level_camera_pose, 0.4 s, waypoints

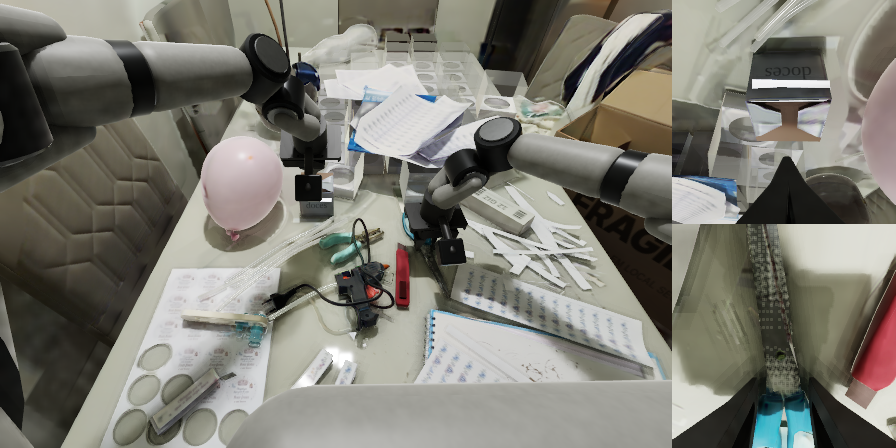R 177 513 439, -1 100 4, -100 0 -8, 32. L -44 384 524, 1 91 40, -100 0 2, 0. Base. Camera 525, -1 72 70, 100 1 0
R544628360499600504400500492032 L489596381501591540400500502000 B500500500

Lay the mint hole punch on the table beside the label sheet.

R544628359499600504400500491028
